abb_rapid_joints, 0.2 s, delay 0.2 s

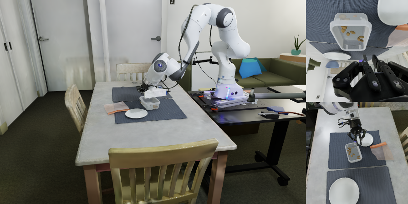R joints 42 35 -24 -109 -43 124 129, 604 54 115, 16 -73 -67, 98 21 1, 22. Camera 773 1349 574, -16 -91 -37, -98 17 0
MoveAbsJ [42.1,35.4,-23.6,-109.4,-43.5,124.1,129.5], vmax, fine, tool0;
g_MoveTo 22.1;

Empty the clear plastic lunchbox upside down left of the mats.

MoveAbsJ [40.9,39.3,-22.6,-107.9,-43.1,125.6,131.0], vmax, fine, tool0;
g_MoveTo 44.1;
